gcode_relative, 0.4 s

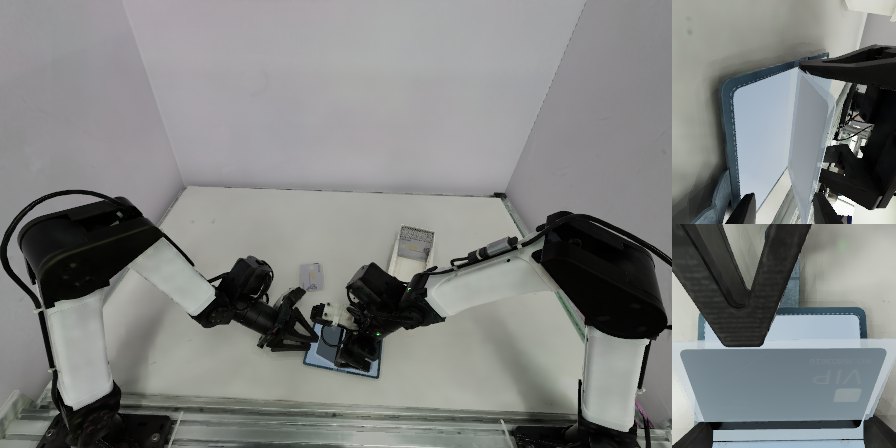R 186 -1 17, 9 52 -85, 98 -17 0, 84. L 182 73 31, -17 -86 -48, -2 -48 88, 33. Camera -183 19 664, 76 0 -65, 2 -100 2

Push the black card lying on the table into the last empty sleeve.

T1 G91 G1 X1.0 Y-12.8 Z-2.5 A-3.0 B0.4 C-1.2 S77.3
T2 G91 G1 X-6.6 Y18.5 Z-4.3 A0.6 B3.1 C-0.4 S34.4
